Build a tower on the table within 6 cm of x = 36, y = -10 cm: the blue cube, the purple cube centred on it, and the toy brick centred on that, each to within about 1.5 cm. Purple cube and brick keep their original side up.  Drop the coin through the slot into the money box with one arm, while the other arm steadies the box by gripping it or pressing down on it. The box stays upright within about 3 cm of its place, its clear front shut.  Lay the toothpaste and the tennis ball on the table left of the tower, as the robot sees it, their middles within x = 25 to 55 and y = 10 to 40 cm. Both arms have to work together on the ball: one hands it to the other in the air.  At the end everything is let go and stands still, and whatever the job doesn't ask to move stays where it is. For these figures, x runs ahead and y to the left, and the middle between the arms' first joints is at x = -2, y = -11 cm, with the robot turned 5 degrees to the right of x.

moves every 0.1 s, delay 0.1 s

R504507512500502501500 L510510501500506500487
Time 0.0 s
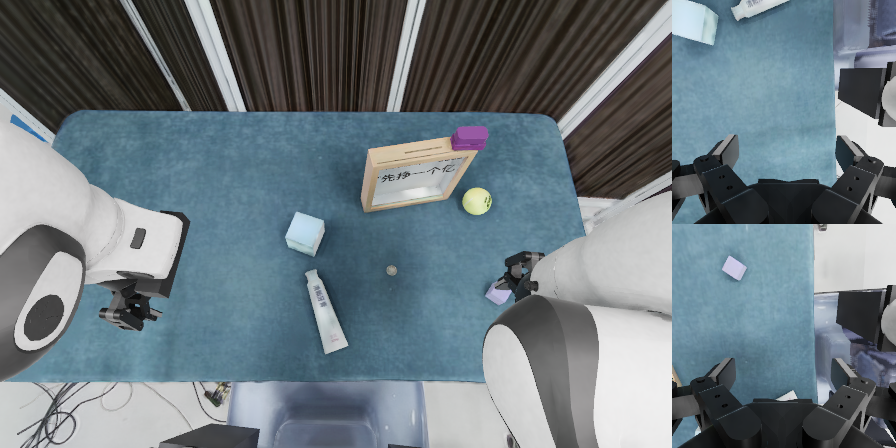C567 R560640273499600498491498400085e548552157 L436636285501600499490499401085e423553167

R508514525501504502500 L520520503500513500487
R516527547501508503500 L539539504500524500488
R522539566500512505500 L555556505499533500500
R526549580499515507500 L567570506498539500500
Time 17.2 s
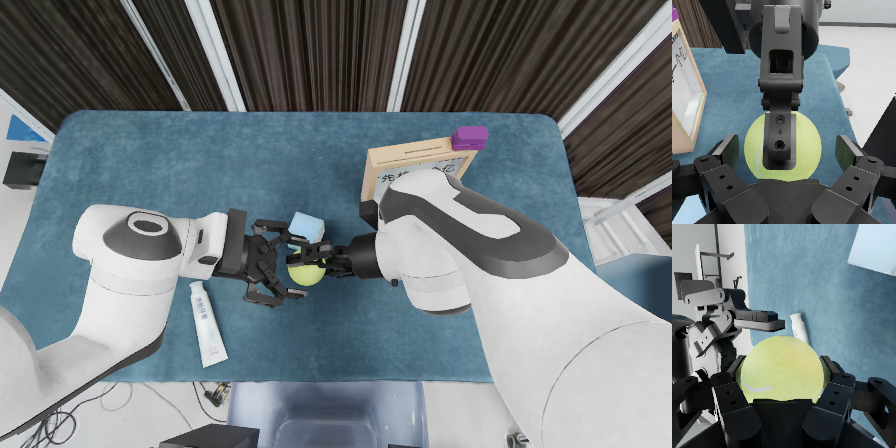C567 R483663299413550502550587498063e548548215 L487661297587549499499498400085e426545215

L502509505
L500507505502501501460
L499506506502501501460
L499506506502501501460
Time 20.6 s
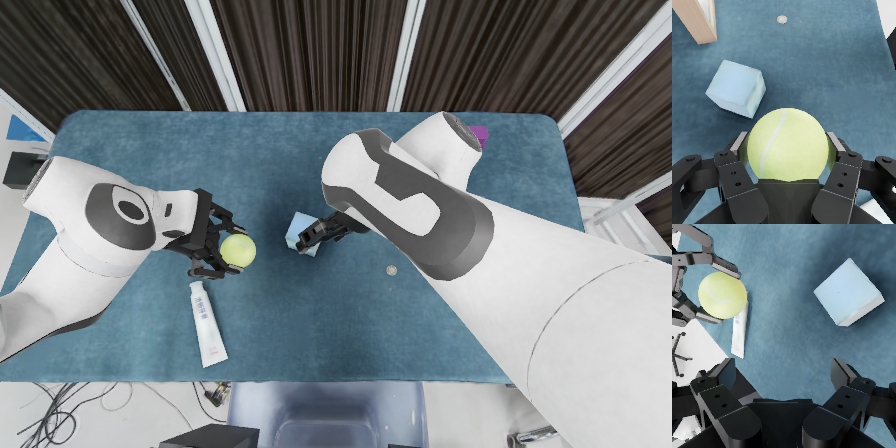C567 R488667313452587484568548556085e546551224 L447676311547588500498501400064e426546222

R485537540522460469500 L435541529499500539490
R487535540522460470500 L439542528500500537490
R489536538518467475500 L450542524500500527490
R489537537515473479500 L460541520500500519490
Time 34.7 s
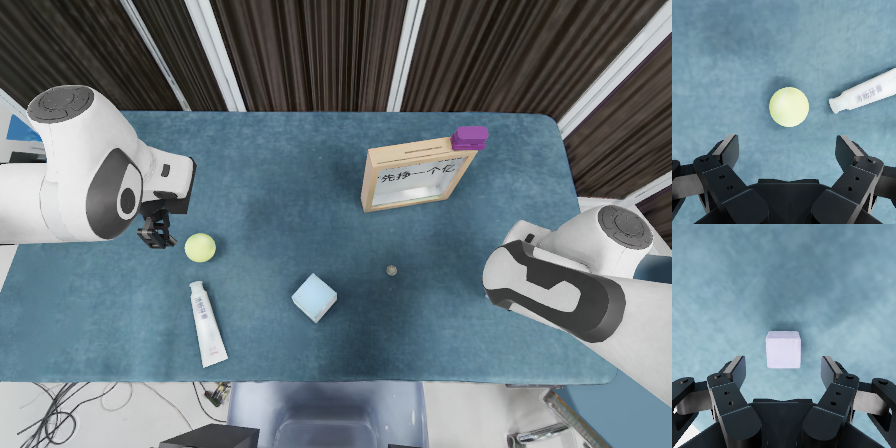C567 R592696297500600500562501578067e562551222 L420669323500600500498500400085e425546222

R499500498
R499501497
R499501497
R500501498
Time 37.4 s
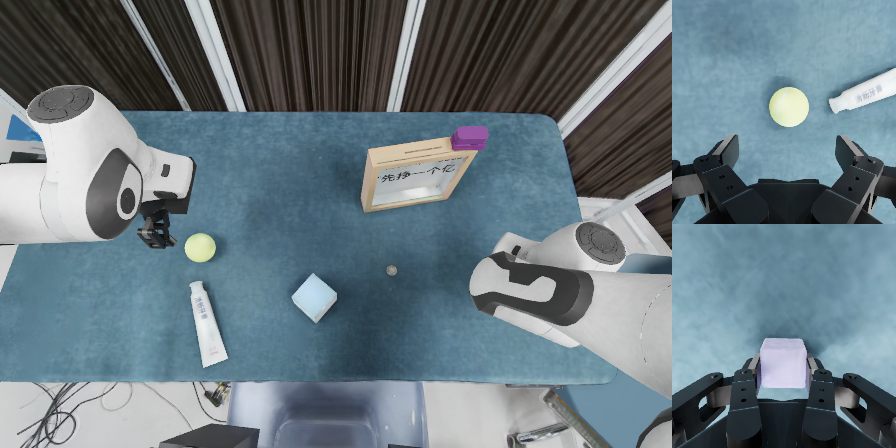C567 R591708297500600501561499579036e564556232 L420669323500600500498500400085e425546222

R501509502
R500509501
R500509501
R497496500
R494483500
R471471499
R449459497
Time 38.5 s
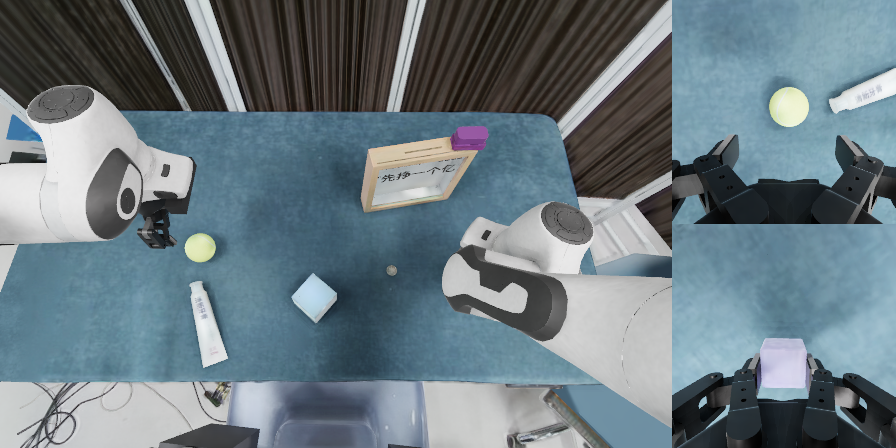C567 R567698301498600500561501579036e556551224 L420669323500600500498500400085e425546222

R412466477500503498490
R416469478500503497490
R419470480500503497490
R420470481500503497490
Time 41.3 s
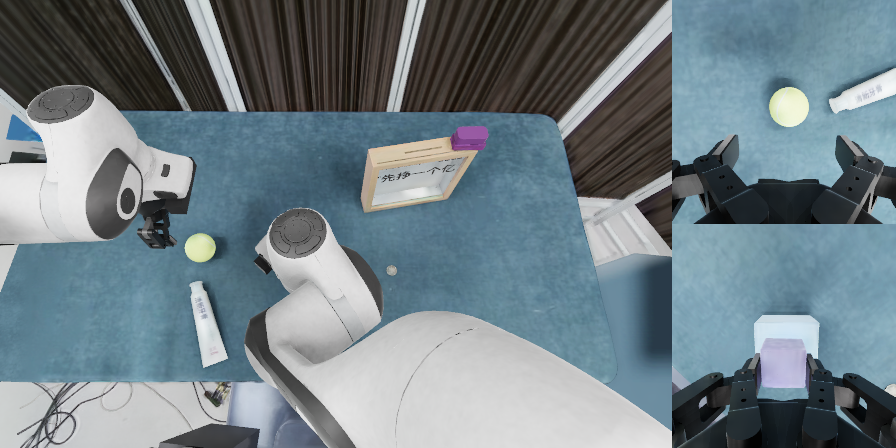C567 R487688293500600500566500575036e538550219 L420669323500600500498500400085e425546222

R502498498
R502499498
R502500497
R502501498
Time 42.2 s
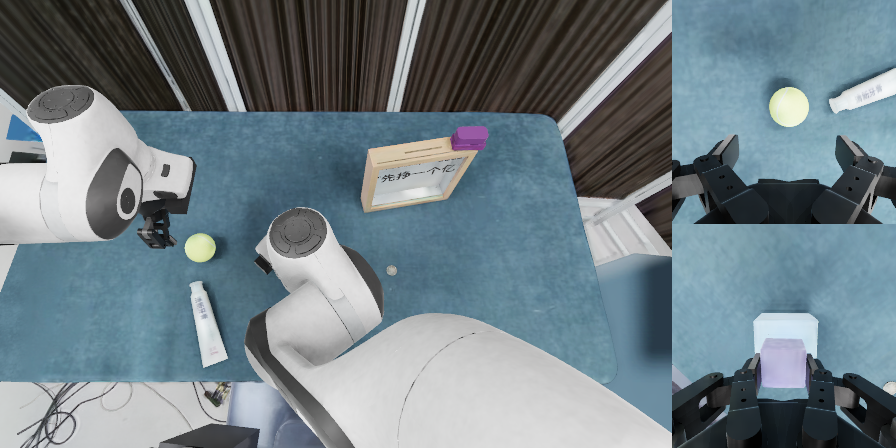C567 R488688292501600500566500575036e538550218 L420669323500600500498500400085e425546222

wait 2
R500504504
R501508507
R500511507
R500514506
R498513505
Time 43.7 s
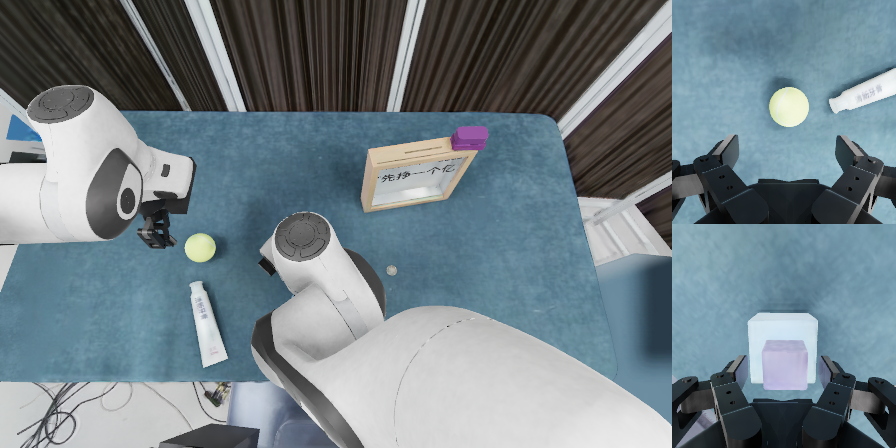C567 R488692293500600500566500575064e538551221 L420669323500600500498500400085e425546222

R499497504
R500497501
R501498499
R501499498
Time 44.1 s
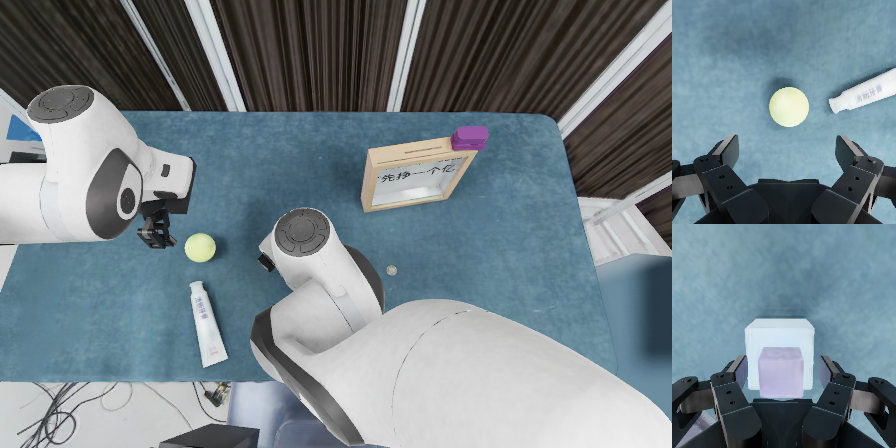C567 R488691294500600500566500575064e538551222 L420669323500600500498500400085e425546222

R501499497
R502486498
R502473499
R514454509500498499500
R524436518500496500500
R540432530500490501500
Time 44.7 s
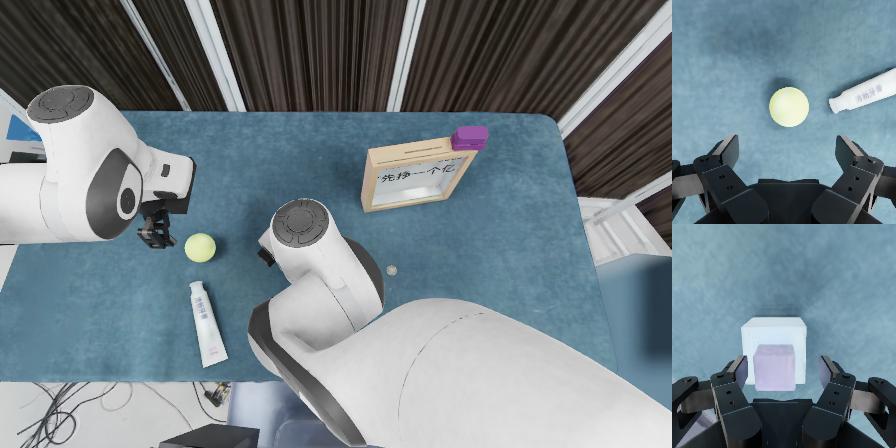C567 R490684298502600500566499575064e539550219 L420669323500600500498500400085e425546222

R551434538500485502500
R559444543500482502500
R560453545499481502500
R558459546498481502500
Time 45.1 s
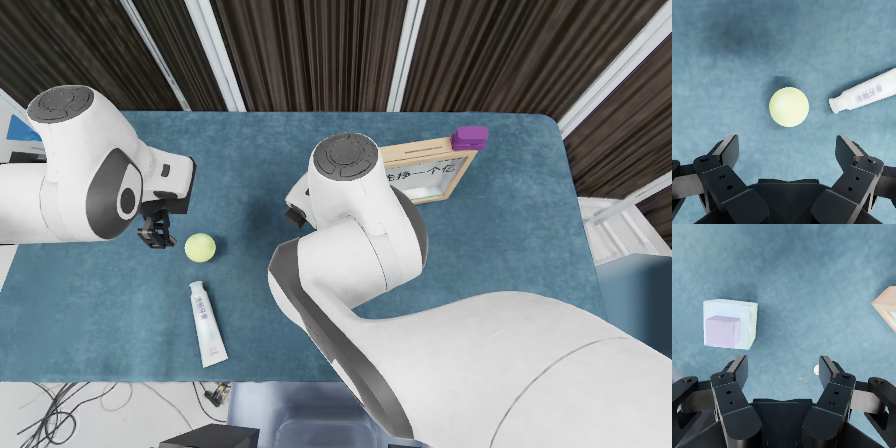C567 R508666312503600502554497584064e544548213 L420669323500600500498500400085e425546222

R554461547498481503500
R552461549498480503500
R550462551498480503500
R549464554498480503500
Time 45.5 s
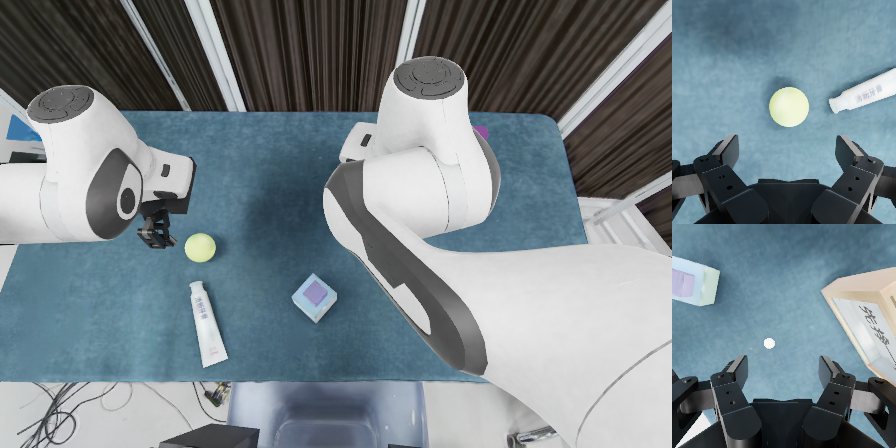C567 R528653326503600502538497593064e548548216 L420669323500600500498500400085e425546222

R549466556497479503500
R549467557497479503500
R550467559498479503500
R548469558498480503500
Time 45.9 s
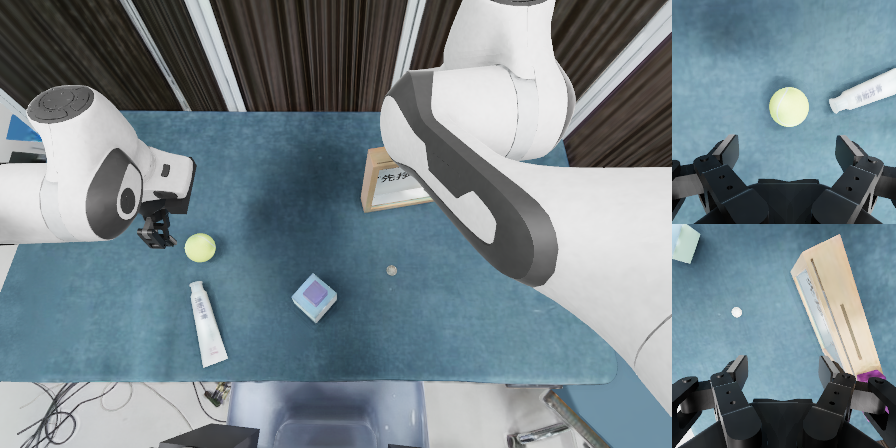C567 R547642341503600501520498598064e552551224 L420669323500600500498500400085e425546222

R546471556498481503500
R540481552498483503500
R535491548499486503500
R523508537499490503500
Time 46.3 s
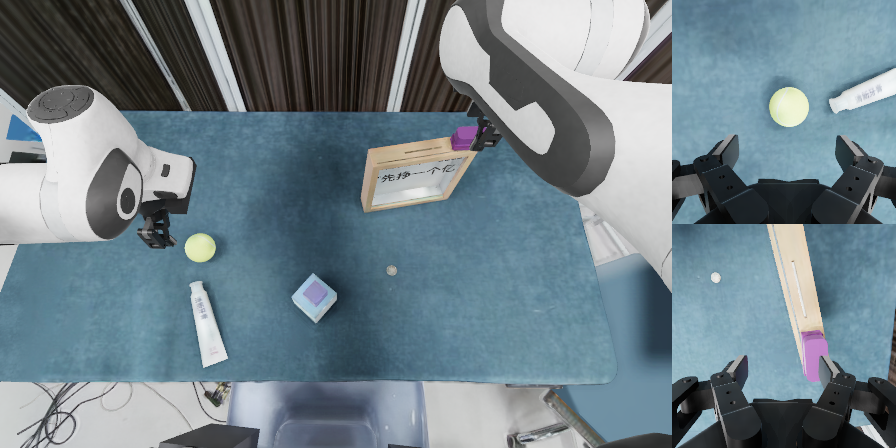C567 R563634356502600501505499600064e556557235 L420669323500600500498500400085e425546222

R512521527499493503500
R501523516499494503500
R495519509499495502500
R493509506501496502500
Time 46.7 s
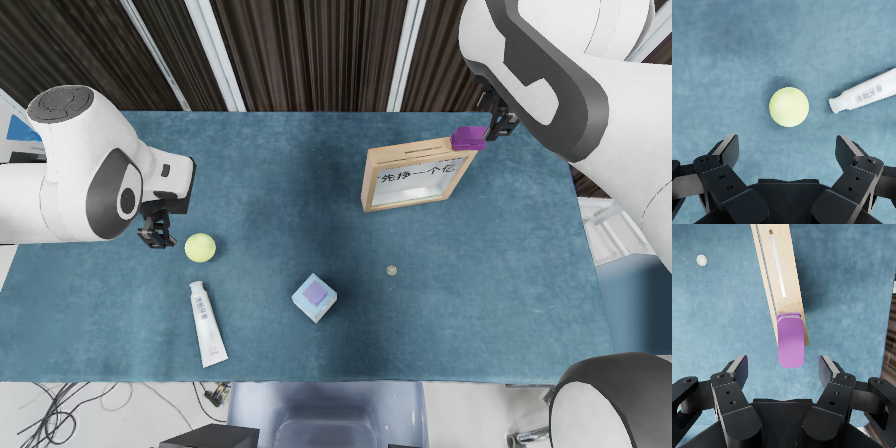C567 R568641361501600499502501600064e558562242 L420669323500600500498500400085e425546222

R493501505502496502500
R493496505502496502500
R493496504502496502500
R493496504502496502500
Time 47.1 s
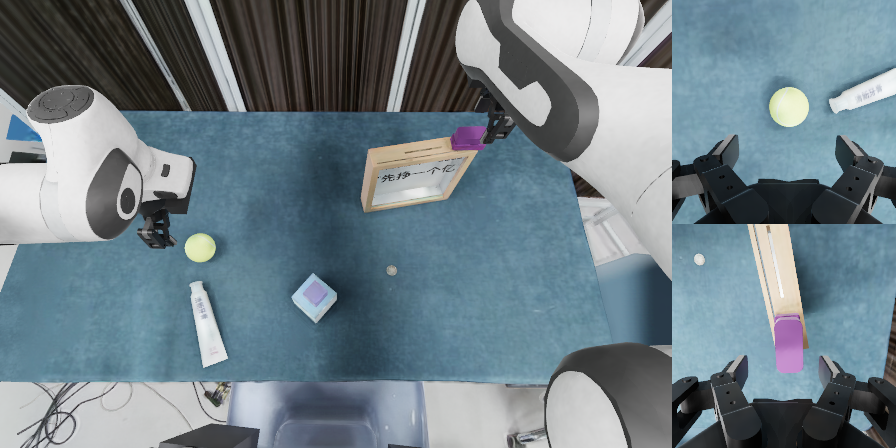C567 R568643361501600499502501600064e558563243 L420669323500600500498500400085e425546222

R493496503502496502500
R493497502501497502500
R493497501
R495498500
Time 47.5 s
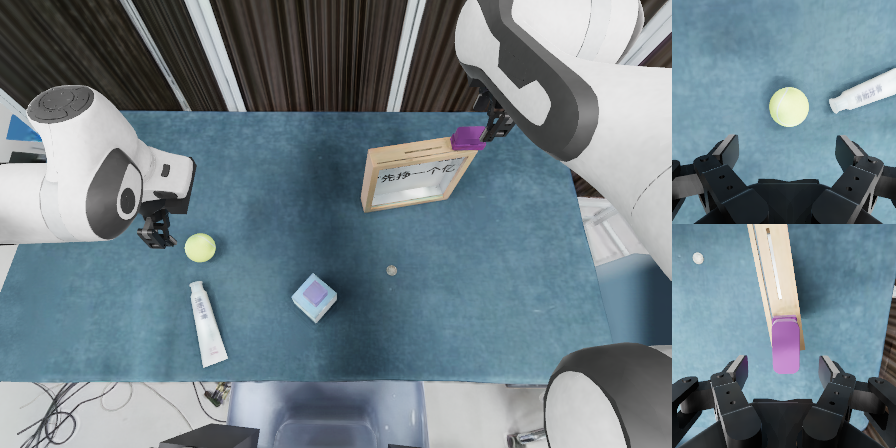C567 R567642362501600500499500600064e558563244 L420669323500600500498500400085e425546222

R497499500
hold
hold
hold
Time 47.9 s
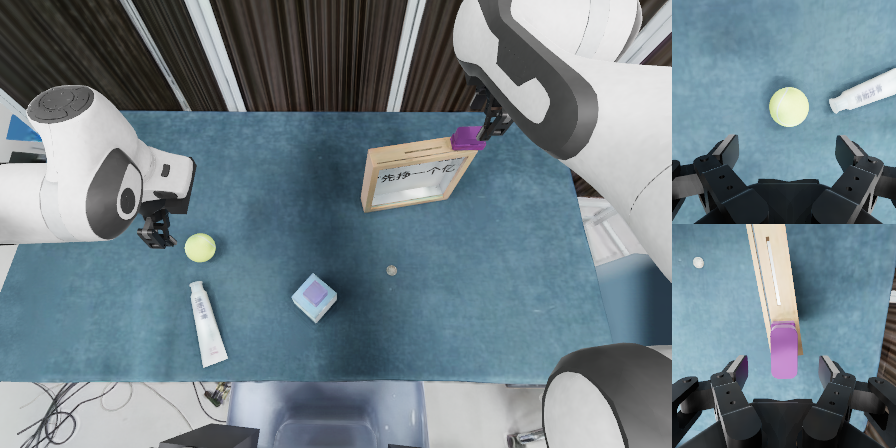C567 R566642363500600500499500600064e558563244 L420669323500600500498500400085e425546222

R501500499
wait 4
R500510502
R500521505
R500530505
R500538505500499500500
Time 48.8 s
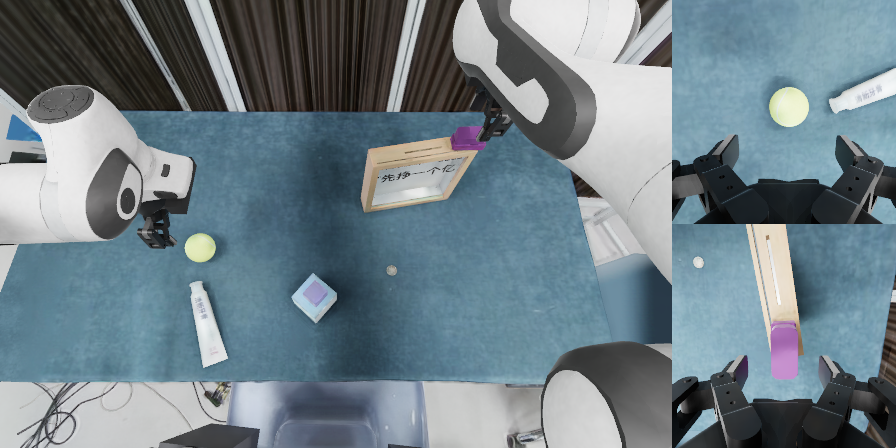C567 R566644363500600499499501600064e558564244 L420669323500600500498500400085e425546222

R500537504
R500532502
R500525501
R501519500
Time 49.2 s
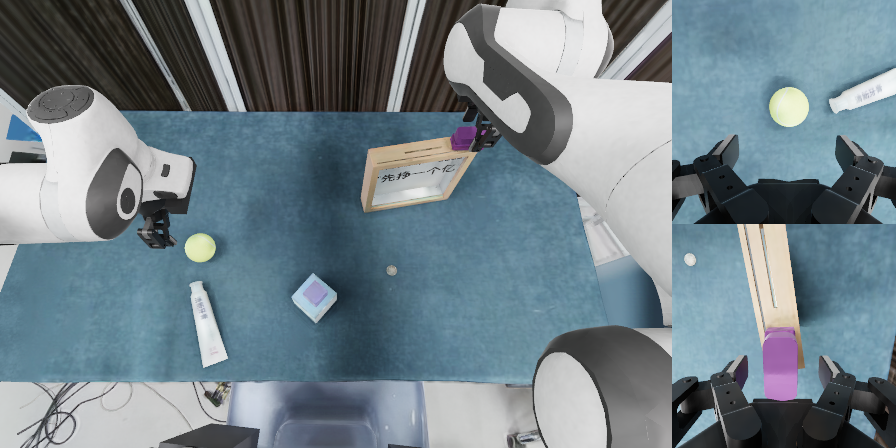C567 R566654363499600499498501600064e558566247 L420669323500600500498500400085e425546222

R501511500
R501505500
R501503501501500499460
R501502501502500499460
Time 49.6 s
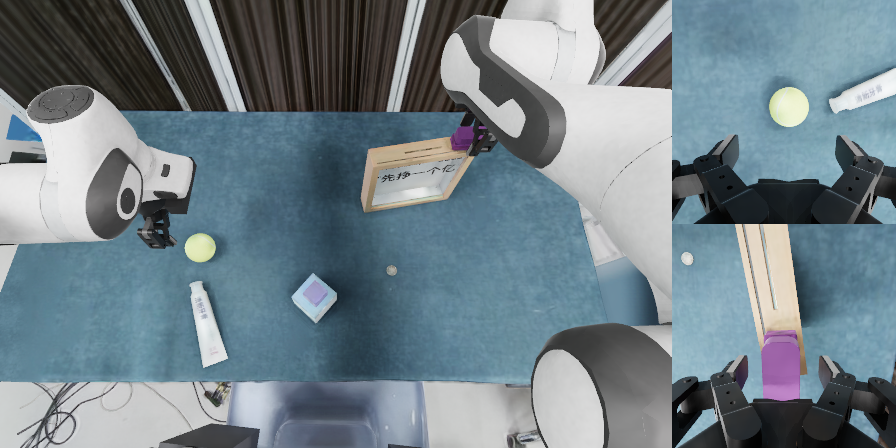C567 R566655363499600499498501600062e558566247 L420669323500600500498500400085e425546222

R501502501502500499460
R501502501501500499460
R501503500501500499466
R501503500501500499472
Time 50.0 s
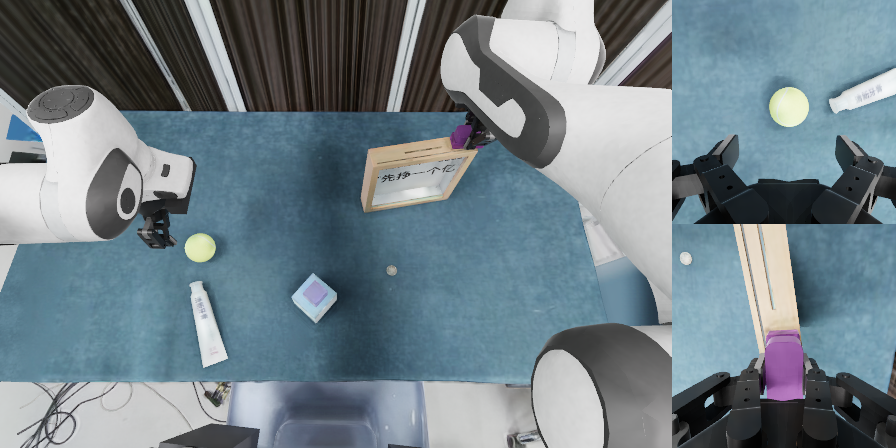C567 R566655364499600499498501600028e558566247 L420669323500600500498500400085e425546222

R501503500501500499472
R501503499501500499472
R501503498
R501503498
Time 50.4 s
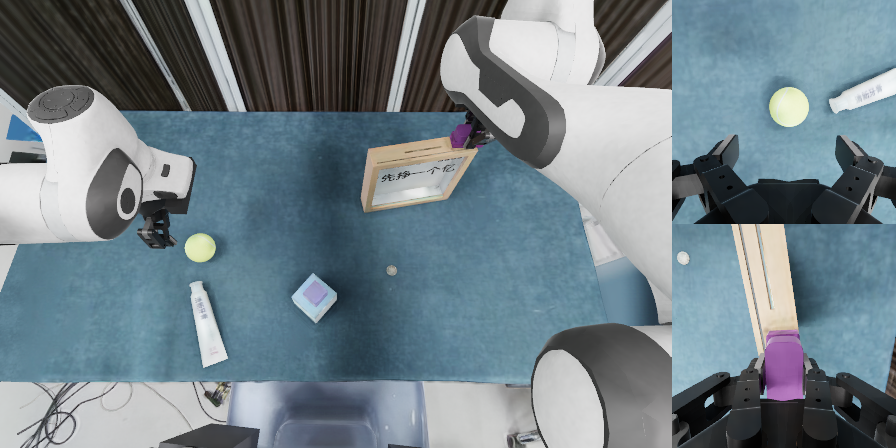C567 R566655364499600500498500600028e558566247 L420669323500600500498500400085e425546222

R501503497
R501503497
R501490497
R501477497
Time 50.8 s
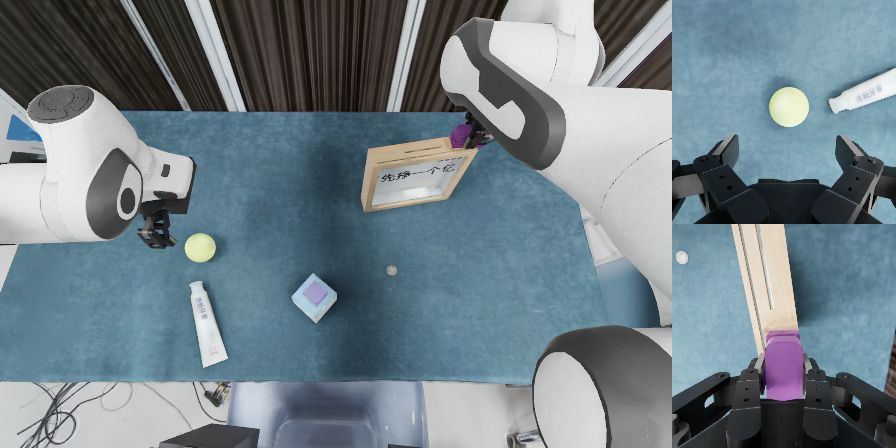C567 R566655364499600501498499600028e558565246 L420669323500600500498500400085e425546222

R491458489
R481440479499501499490
R462450462498507500490
R446467448499514500490
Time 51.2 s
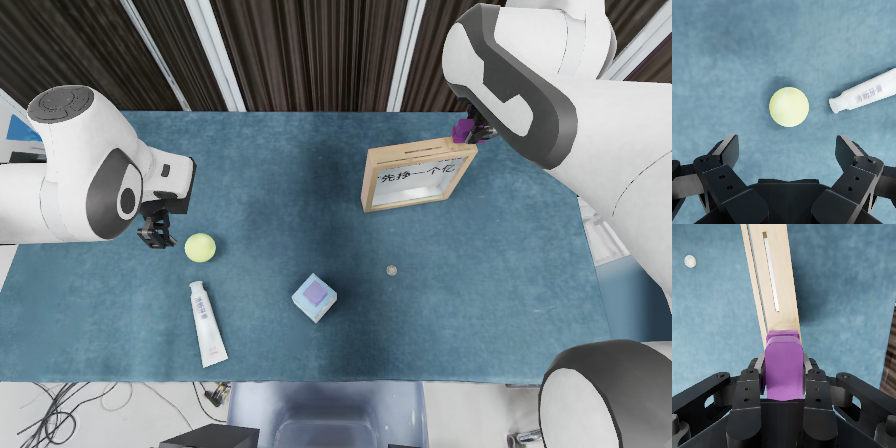C567 R562645361500600501499499600028e556562241 L420669323500600500498500400085e425546222

R436495437498518500490
R433514430498520500490
R434524430499521500490
R437525431500521500490
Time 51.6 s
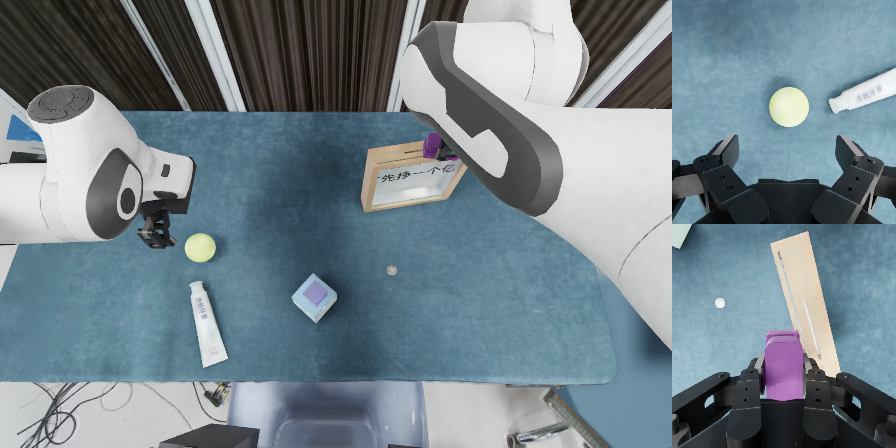C567 R539648342500600499519501598028e551553228 L420669323500600500498500400085e425546222

R439523433501522500490
R440520435501522500490
R439518436501522501490
R439517437501522501490
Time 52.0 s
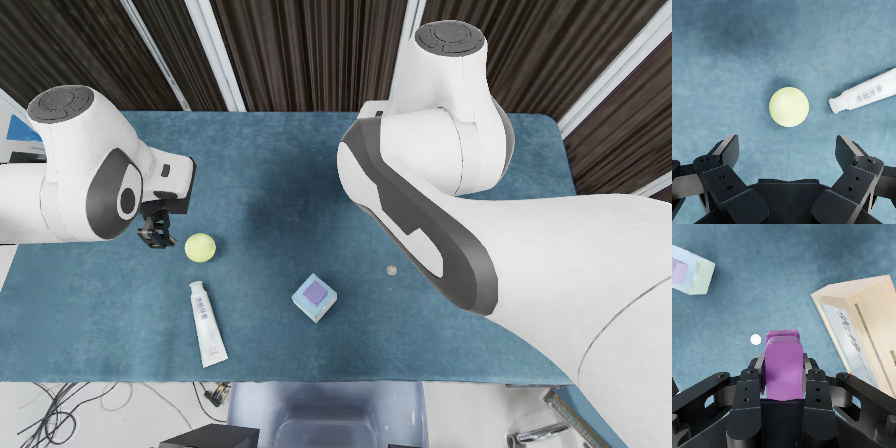C567 R523656326501600499536500593028e547549218 L420669323500600500498500400085e425546222

R438517438501522501490
R438517439501522501490
R441518443501521501490
R444519447501520502490
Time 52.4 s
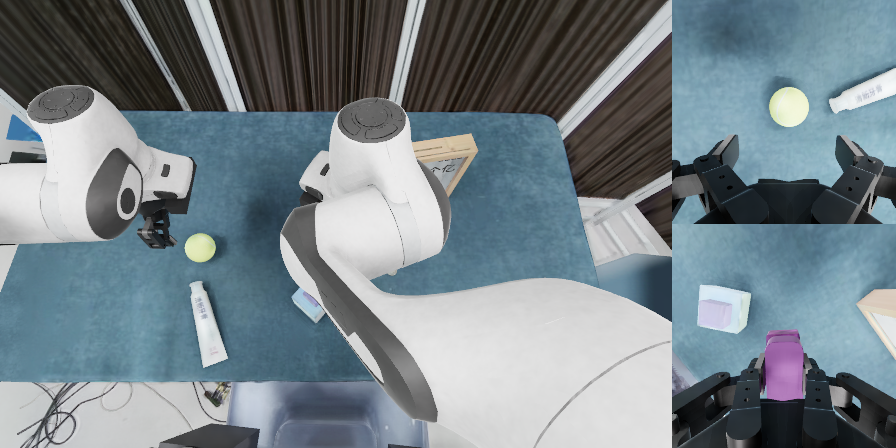C567 R504664307502600499554500584028e544547211 L420669323500600500498500400085e425546222

R453521457501516502490
R461523465501513502490
R473524477501509502490
R481526487500506501490
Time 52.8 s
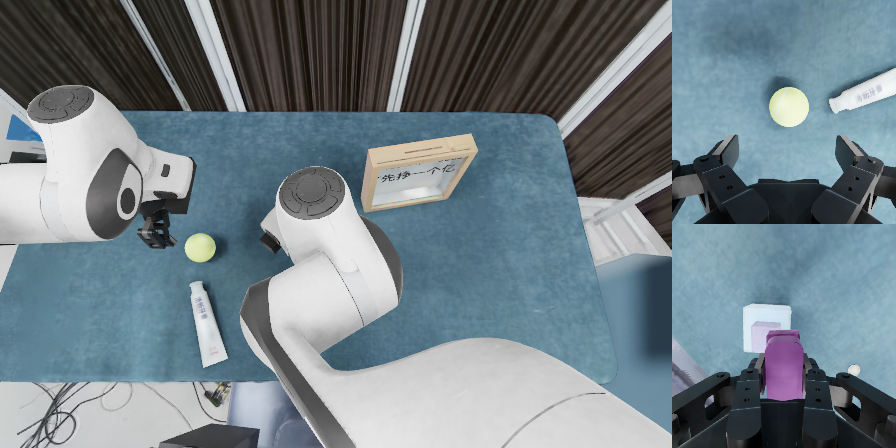C567 R492673294501600500563499577028e542547209 L420669323500600500498500400085e425546222

R488522497500504501490
R490519503500503501490
R491512507
R492506508
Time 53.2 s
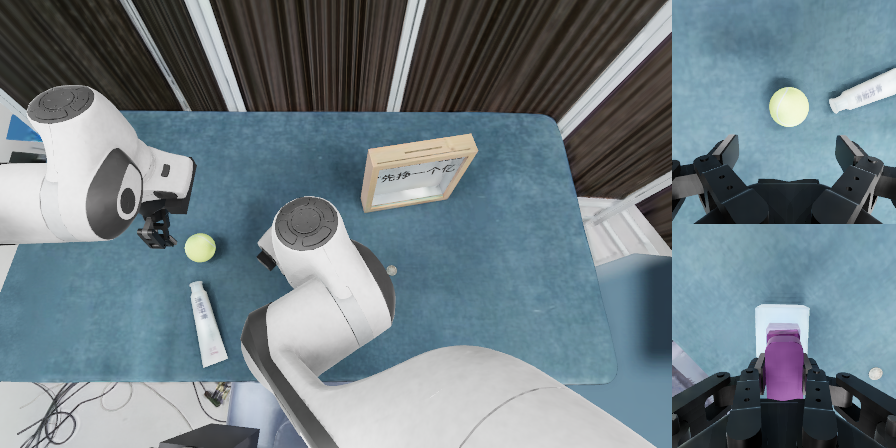C567 R490679291500600500565500576028e541547210 L420669323500600500498500400085e425546222

R493502508
R493499508
R493498508
R493499506
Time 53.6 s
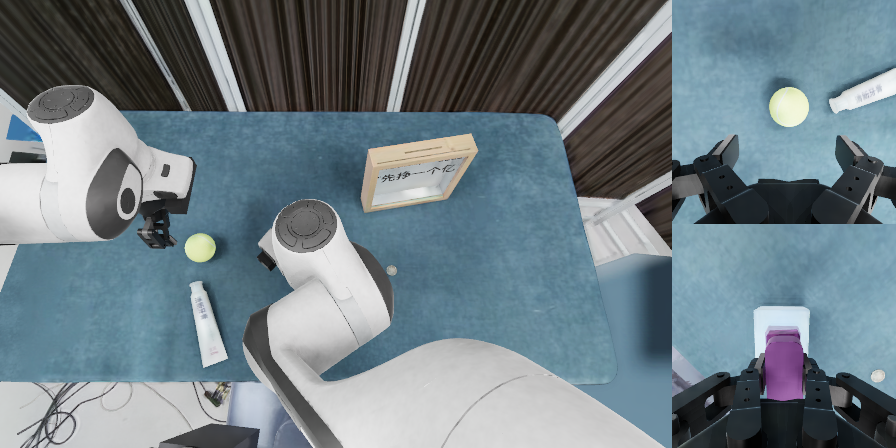C567 R490680292500600501566499575028e540548212 L420669323500600500498500400085e425546222

R495500504
R498501501
hold
hold
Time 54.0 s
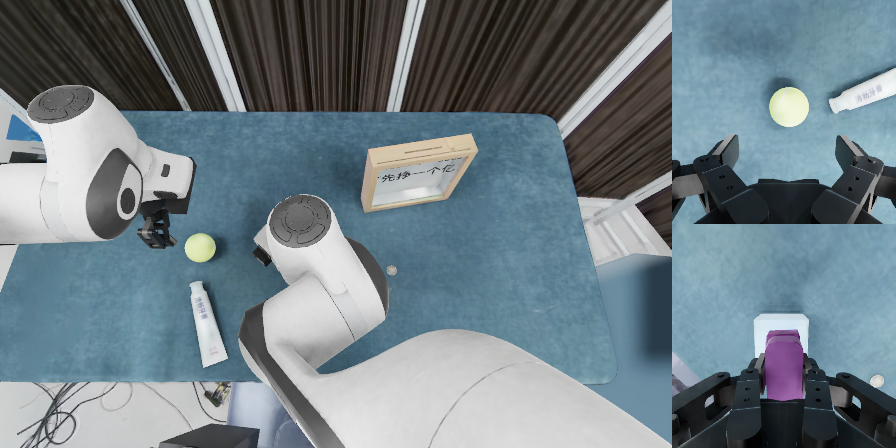C567 R488680294499600501566500575028e540548213 L420669323500600500498500400085e425546222

R502499499
R502498499
R502498499
R502499499
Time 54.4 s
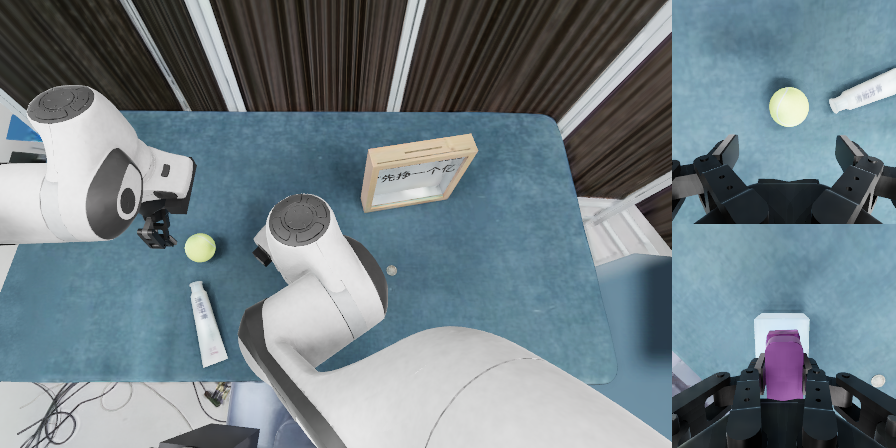C567 R488680294500600500566500575028e540548214 L420669323500600500498500400085e425546222

R501499500
R501499500
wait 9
R499503500
R497507502
R497510501
R497513501
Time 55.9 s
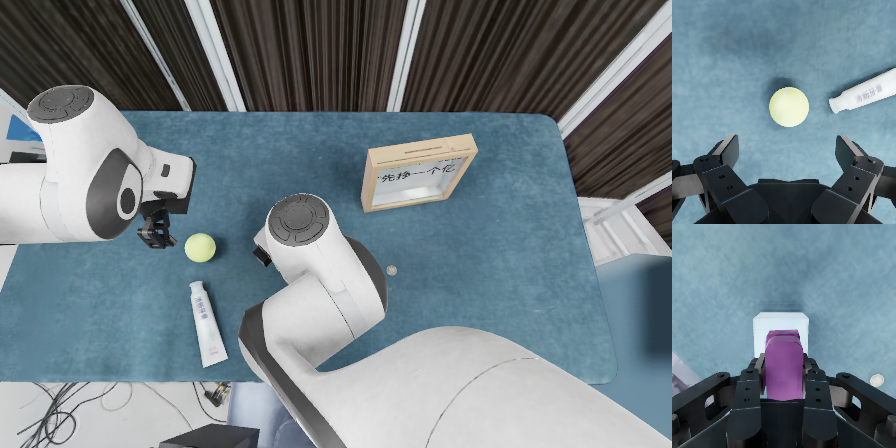C567 R488680294501600501566499575028e540548214 L420669323500600500498500400085e425546222

R497513501
R496512501
R496511502500500501532
R496509503500500501532
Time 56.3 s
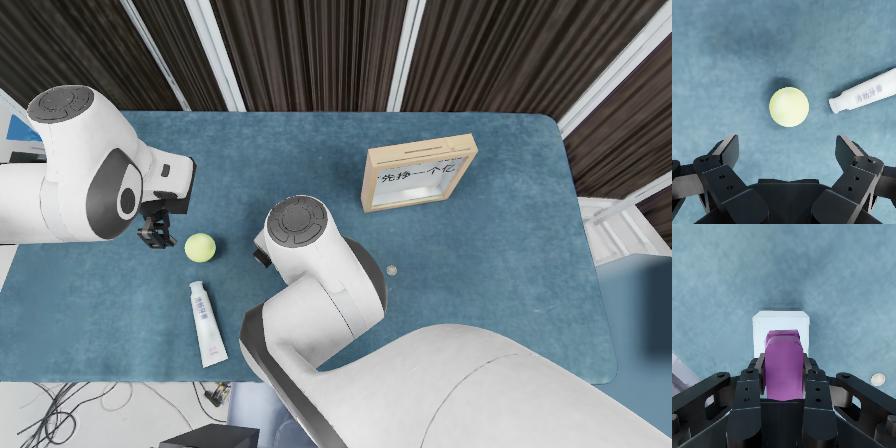C567 R489681293501600500566499575028e540548214 L420669323500600500498500400085e425546222

R496508503500500501532
R495508503500500502524
R496507503500500501512
R497506502
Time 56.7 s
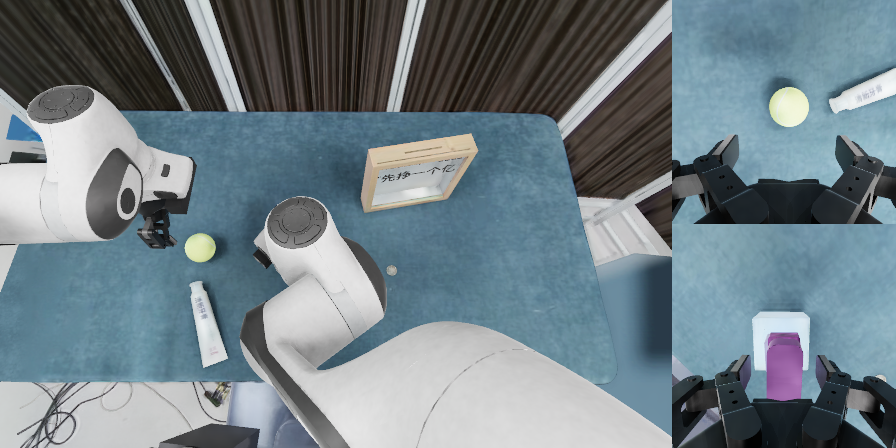C567 R488683294501600500566499575059e540549216 L420669323500600500498500400085e425546222

R498503502
R499501502
R499499501
R500498501
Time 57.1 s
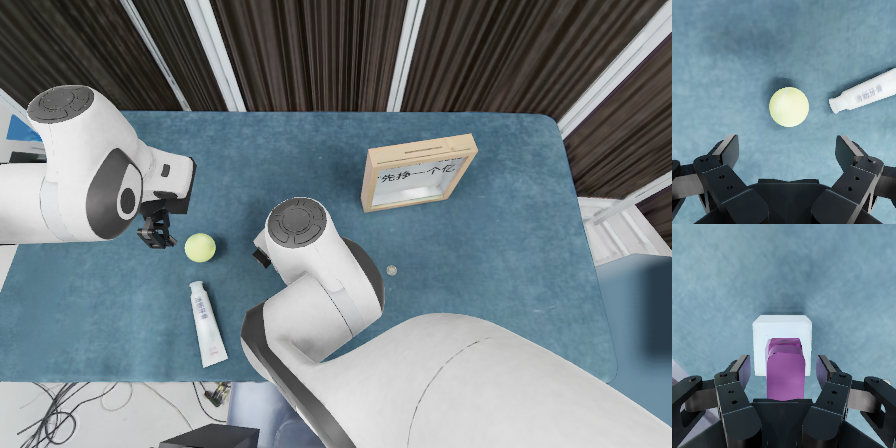C567 R487684294500600500566500575059e539549217 L420669323500600500498500400085e425546222

hold
hold
R501486499
R502473499
R510449498 L509494499500502500500
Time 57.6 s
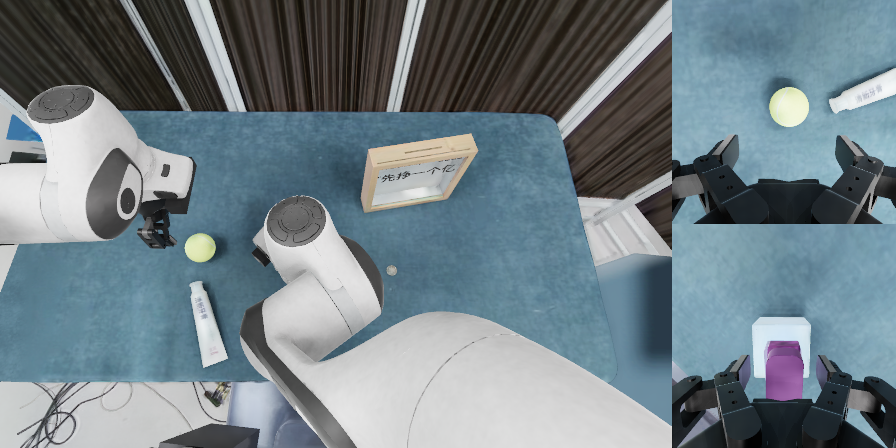C567 R487683295500600500566500575059e540549215 L420669323500600500498500400085e425546222

R519427495 L519488498500505500500
R542425492499513508468 L545490495500510500460
R562431489499525517468 L567494491500514500460
R582454487499535523470 L584500487499516499460
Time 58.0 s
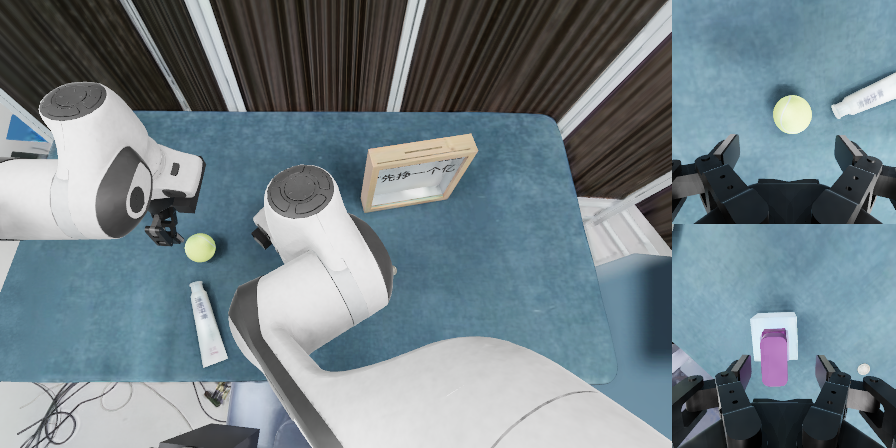C567 R493665297495600499575504567043e543546205 L429668324499600501490501401068e427546222

R594477484500540526484 L592506484499517499474
R595493481499543527500 L592511483499516499488
R590499481500544528500 L590515484499515500500
R585500483501545528500 L589518486500515500500
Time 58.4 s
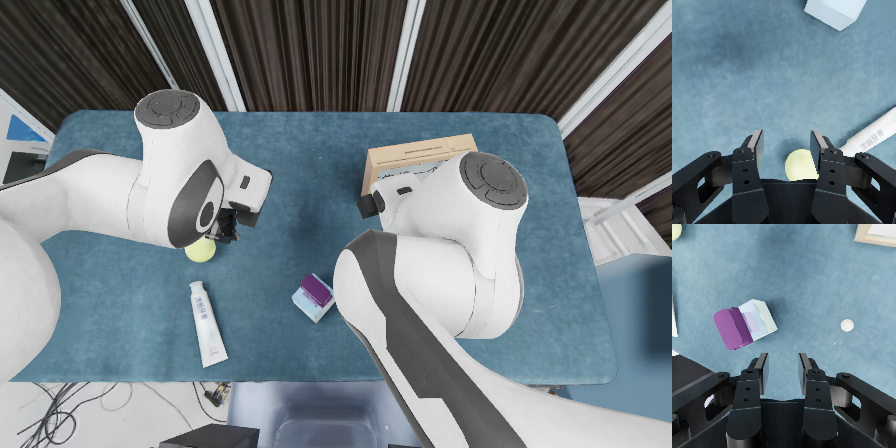C567 R522659296471595505593527527028e550544190 L458670321500600501469500405042e432547223

R582498486502545528500 L588519490500515500500
R577495487502543527500 L589518493499515500500
R572494489503541526500 L590517495499515500500
R562493490503537524500 L591517496499515499500
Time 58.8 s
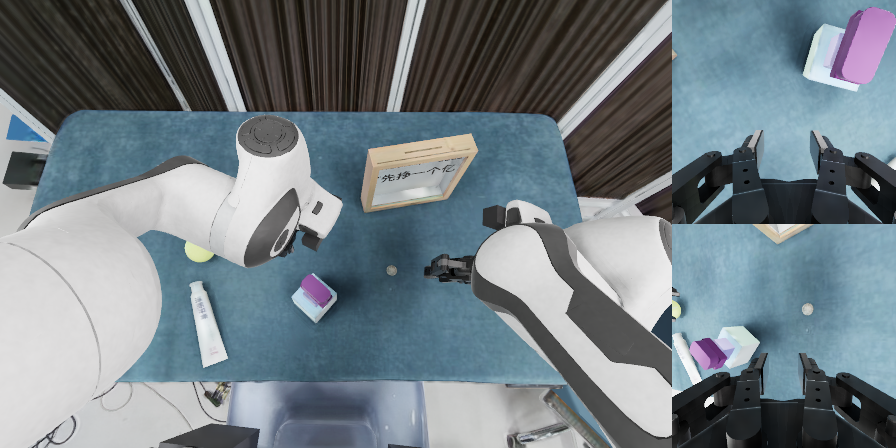C567 R550661295454586522584550482028e555545184 L485675316499600500452500412042e440549228

R553492492504533522500 L592517497500514499500
R539492493504526519500 L591520497500514499500
R530491494504522516500 L590522497500515500500
R518491496504515513500 L579534499500512500500
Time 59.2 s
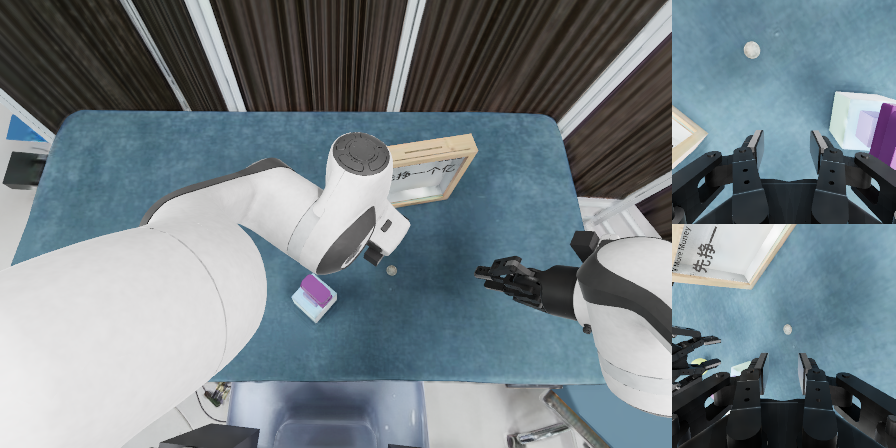C567 R568661293450577539564564457028e558545182 L512680313501600500437501422042e451554235

R511492497504511511500 L568545501500511501500
R502493497504507508500 L547554504501506502500
R496494498504504506500 L530559506501503502500
R493494498503502504500 L514553508
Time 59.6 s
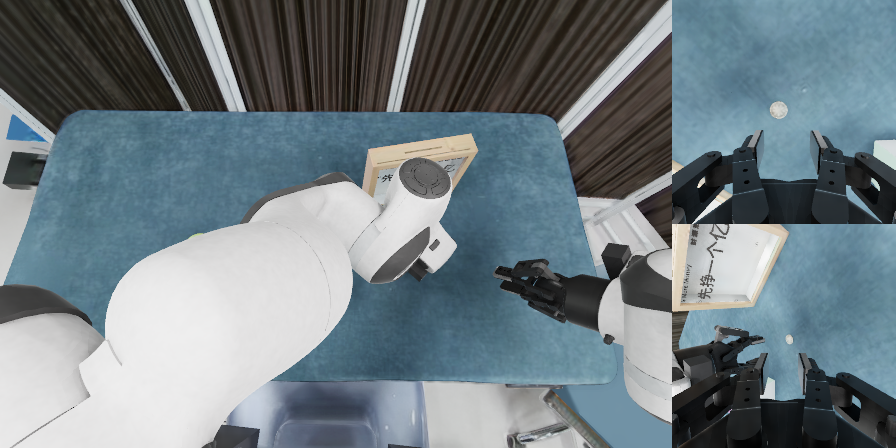C567 R573660293449574544556567451028e559545181 L530695311502600498430500429042e462563244

R492495498503501504500 L506544508
R492495498503500504500 L502529508503499502500
R492495498503500504500 L502517508503499502500
R493495498503500503500 L501505508503499501500
